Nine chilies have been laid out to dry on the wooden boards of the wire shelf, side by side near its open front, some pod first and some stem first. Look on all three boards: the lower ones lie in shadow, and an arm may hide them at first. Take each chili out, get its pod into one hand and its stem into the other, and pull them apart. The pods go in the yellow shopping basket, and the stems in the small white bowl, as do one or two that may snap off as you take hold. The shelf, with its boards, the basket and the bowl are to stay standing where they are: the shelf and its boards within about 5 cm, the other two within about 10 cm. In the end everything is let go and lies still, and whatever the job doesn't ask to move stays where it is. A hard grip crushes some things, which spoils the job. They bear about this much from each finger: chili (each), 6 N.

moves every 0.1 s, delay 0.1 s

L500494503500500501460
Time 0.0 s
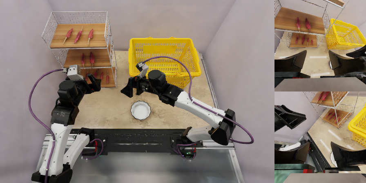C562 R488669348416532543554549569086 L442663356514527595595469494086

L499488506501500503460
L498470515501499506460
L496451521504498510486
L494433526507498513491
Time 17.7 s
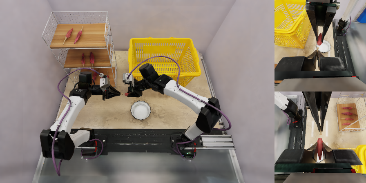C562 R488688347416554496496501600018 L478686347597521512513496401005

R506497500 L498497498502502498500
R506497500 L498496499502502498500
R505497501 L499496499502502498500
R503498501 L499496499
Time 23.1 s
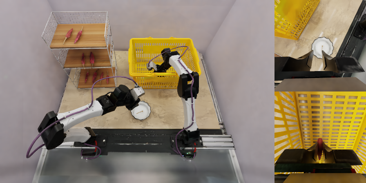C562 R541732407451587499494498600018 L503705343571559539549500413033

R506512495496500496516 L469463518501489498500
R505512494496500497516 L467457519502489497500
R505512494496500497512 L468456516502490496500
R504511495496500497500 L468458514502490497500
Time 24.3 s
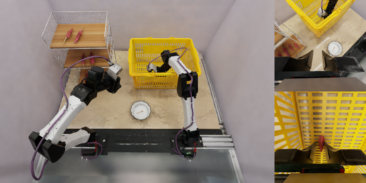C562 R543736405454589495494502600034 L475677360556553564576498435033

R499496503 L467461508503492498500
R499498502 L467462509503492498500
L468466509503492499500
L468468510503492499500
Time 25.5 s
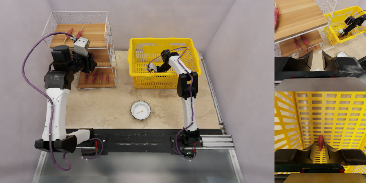C562 R543735405454589496494502600034 L444647374534542585593496465033

L468468509505492500500
L468469510505492500500
L468471510505493499500
L471474510504494499500
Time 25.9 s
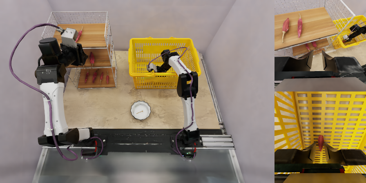C562 R543735405454589496494502600034 L433638379524537590597497475033

L476478509503495499500
L482482507503496500500
L486485505503497500500
L488487503502498499500
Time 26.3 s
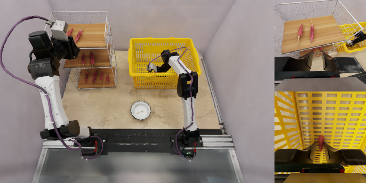C562 R543736405454589496494502600034 L425632384519535592598497481033

L489487502503498499500
L490487501503498500500
L494490499
L494489500
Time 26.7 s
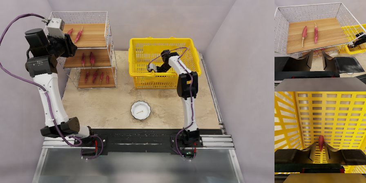C562 R543736405454589496494502600034 L421631385516534593599497484033

L493489501502499499500
L492490501502498499500
L494491500
L497493498
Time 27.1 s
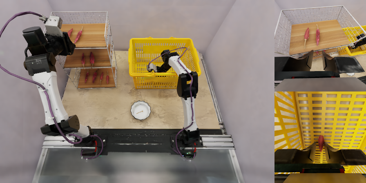C562 R543736405454589496494502600034 L420630387515533593599497485033

L498492497
L498492496
L498492496
L498492496
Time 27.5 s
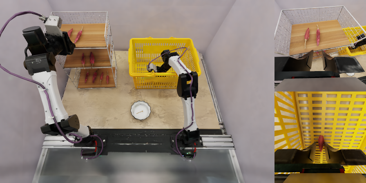C562 R543736405454589496494502600034 L419629387515533593599497485033

L499494497
L500497498
hold
hold
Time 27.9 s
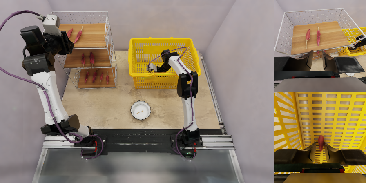C562 R543736405454589496494502600034 L419628386515531594599497486033

hold
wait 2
L502501514
L505503528500501501500
L507505541
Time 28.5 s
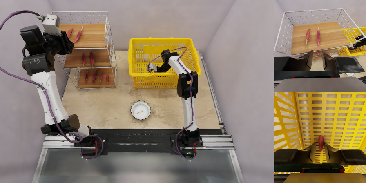C562 R543736405454589496494502600034 L419627387515531594599496486033

L508507546
L506504536
L504498529503498502500
L503493523504498503500
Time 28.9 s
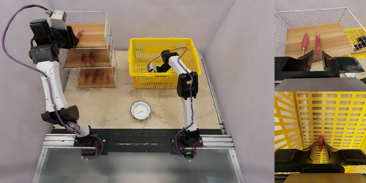C562 R543736405454589496494502600034 L421632399517536592598495483033

L504490523505498503500
L504493523504498502500
L503498519503498502500
L502501515502498502500
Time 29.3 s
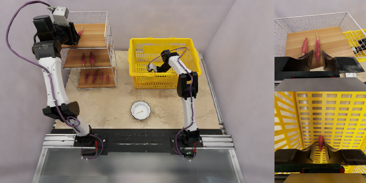C562 R543736405454589496494502600034 L422631405517534593599496483033

L502500512503499502500
L502500512503499502500
L502501512503499501500
L502506511
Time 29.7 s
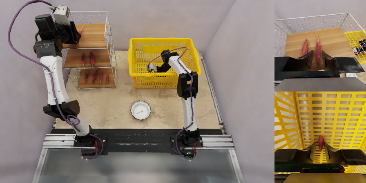C562 R543736405454589496494502600034 L422631407516533593599497484033

L503510510
L502511508
L503506505
L503500501
